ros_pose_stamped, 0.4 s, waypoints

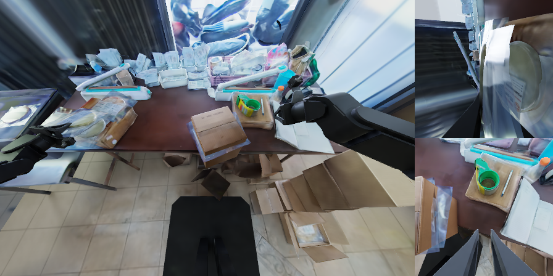R 526 -242 239, 55 15 -82, 27 -96 0, 19. L 532 630 160, 94 -13 -31, -30 3 -95, 10. Base. Camera 219 23 596, 50 1 -87, 1 -100 0
right_pose: {position: {x: 0.5264, y: -0.2422, z: 0.2388}, orientation: {x: -0.945, y: -0.128, z: -0.298, w: 0.041}}
right_gripper: {position: 0.0193}
left_pose: {position: {x: 0.5318, y: 0.6305, z: 0.1601}, orientation: {x: -0.535, y: 0.606, z: -0.446, w: 0.384}}
left_gripper: {position: 0.0103}
base: {forward: 0.0000, left: 0.0000, turn_left: 0.000}

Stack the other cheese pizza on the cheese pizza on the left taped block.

right_pose: {position: {x: 0.5264, y: -0.2422, z: 0.2386}, orientation: {x: -0.945, y: -0.128, z: -0.297, w: 0.041}}
right_gripper: {position: 0.0201}
left_pose: {position: {x: 0.5333, y: 0.6289, z: 0.1508}, orientation: {x: -0.536, y: 0.613, z: -0.441, w: 0.377}}
left_gripper: {position: 0.0000}
base: {forward: 0.0000, left: 0.0000, turn_left: -0.001}
